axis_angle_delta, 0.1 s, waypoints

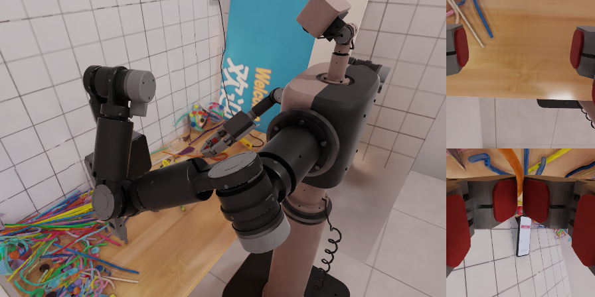R 502 -64 62, 44 72 -54, -77 61 18, 7. L 345 409 174, 1 -3 -100, 0 -100 3, 106. Camera -169 702 788, 49 -67 -56, -81 -59 0

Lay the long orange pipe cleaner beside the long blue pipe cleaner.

right position: -1.0 3.0 0.0; rotation: 0.63 0.45 -0.63 22.9
left position: 0.1 -0.1 0.0; gripper: 10.6
